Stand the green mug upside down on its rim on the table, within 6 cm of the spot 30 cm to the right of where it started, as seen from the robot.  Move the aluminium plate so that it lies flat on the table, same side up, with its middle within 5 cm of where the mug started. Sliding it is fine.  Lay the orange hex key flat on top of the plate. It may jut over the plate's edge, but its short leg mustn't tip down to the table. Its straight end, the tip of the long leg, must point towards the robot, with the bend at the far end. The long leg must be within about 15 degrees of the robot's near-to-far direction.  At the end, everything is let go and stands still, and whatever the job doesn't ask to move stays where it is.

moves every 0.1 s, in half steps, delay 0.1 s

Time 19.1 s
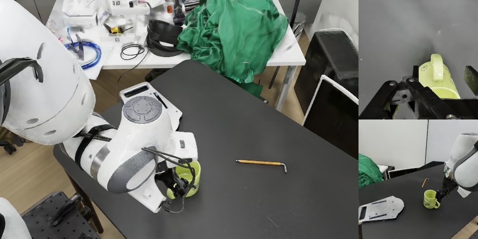C550 R490693352509599509421502561060e441540293

R512574521499502506500
R515562526499504506500
R517552529499504506500
R514540529499504506500
R512530526
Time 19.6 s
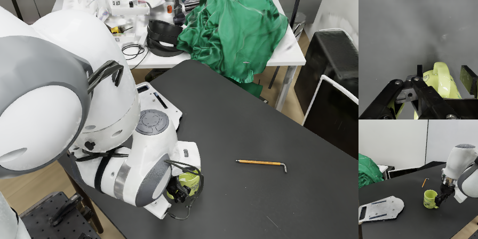C550 R492703353507599508420501560054e455544300

R509522518
R506516513
R505514511
R504512509
R503510508500502500460
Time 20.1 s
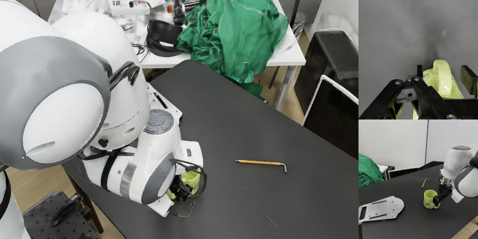C550 R493705355506600508420500561054e458545303

R502508506500502500460
R501506504500502500460
R499502503500500500460
R500498500500500500467
R501496497500500500477
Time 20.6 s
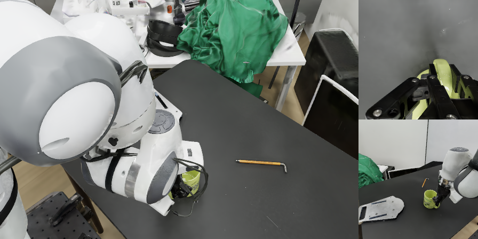C550 R493707357506600507421500562020e460547304

R501496497500500500483
R501496497500500500483
R501496497500500500483
R501496497
R501496497
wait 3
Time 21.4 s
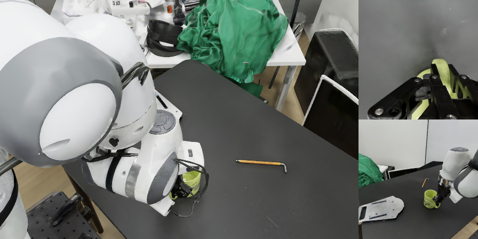C550 R493707356506600508421500562018e460547304

hold
hold
hold
hold
hold
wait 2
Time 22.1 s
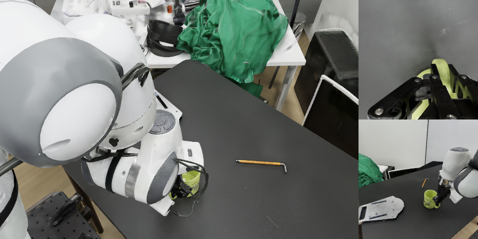C550 R493707356506600508421500561018e460547304

hold
hold
hold
hold
hold
